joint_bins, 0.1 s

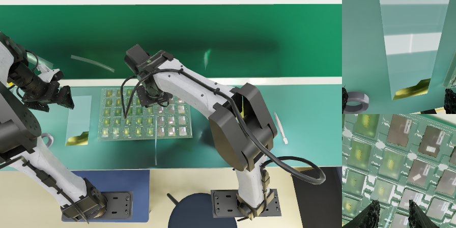R joints 41 121 95 -55 0 22, 330 60 63, 12 10 -99, 32 -95 -5, 30. L joints 28 120 96 -80 6 29, 306 375 76, -18 -21 -96, 1 -98 21, 94. Camera 25 11 722, 36 -1 -93, -2 -100 1

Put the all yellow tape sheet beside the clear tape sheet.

121 129 130 124 128 135 82 121 125 122 131 129 121 255
